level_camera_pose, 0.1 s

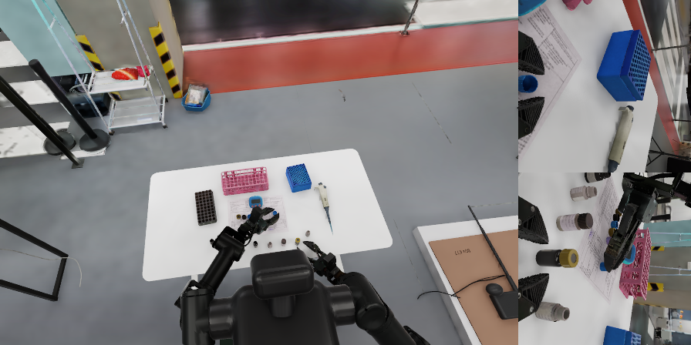R 162 1342 445, -59 31 74, 78 0 63, 35. L 43 1338 617, 62 46 63, 71 0 -70, 27. Camera 1366, -2 84 54, 100 3 0
R541836361441531574578500563035 L511834404562546563571500430027

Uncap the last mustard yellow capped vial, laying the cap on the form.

R538837364441531574578500562035 L508827401565544562566508425033
